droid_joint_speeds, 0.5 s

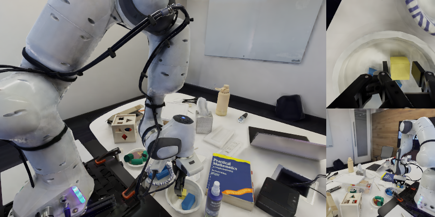R joints -26 41 -2 -147 -1 188 35, 339 -180 49, -1 0 -100, 88 47 -1, 41. Camera -25 -455 650, 63 64 -43, 71 -71 -2

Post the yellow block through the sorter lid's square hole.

[0.00, 0.03, 0.00, 0.02, 0.00, 0.01, 0.00, 0.54]
